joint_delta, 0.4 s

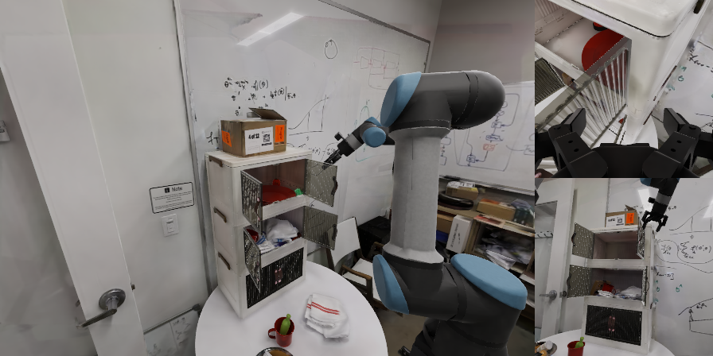R joints -223 -73 90 -115 -45 -80, 664 -202 752, 54 45 -71, 64 -77 0, 85. Camera -73 581 1016, 82 -49 -30, -52 -85 -1

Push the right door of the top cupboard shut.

R516458581362478644501
